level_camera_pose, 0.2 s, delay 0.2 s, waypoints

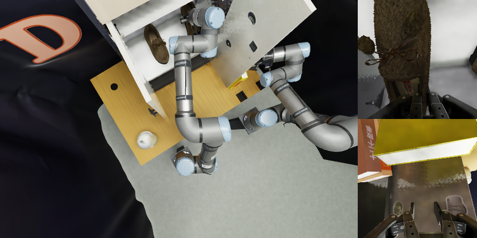R 357 932 419, -90 43 0, 0 0 -100, 42. L 38 850 636, -35 74 57, -89 -9 -44, 10. Camera 1288, 0 100 8, 100 0 0
R589733355410543500500500400042 L510713409465574557411491456010

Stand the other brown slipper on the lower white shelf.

R589733355409542500500499400042 L507720413466574558410492457000
